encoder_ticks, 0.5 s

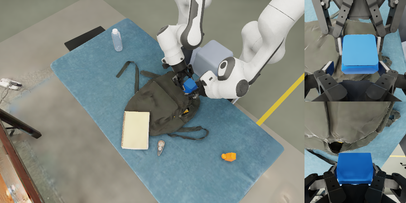R joints 17 2 20 -142 70 147 20, 375 118 175, -5 62 -78, -100 -6 1, 60. L joints -18 -13 21 -157 -49 133 83, 380 157 170, 3 -62 -79, -100 -5 0, 85. Camera 907 426 1093, -30 -35 -89, -75 66 0
2246,2065,2274,432,2840,3717,2274,60,1847,1901,2284,266,1486,3560,2994,85

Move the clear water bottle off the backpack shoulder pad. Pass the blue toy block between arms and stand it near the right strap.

2248,2071,2275,434,2841,3732,2276,20,1847,1901,2284,266,1492,3561,2994,85
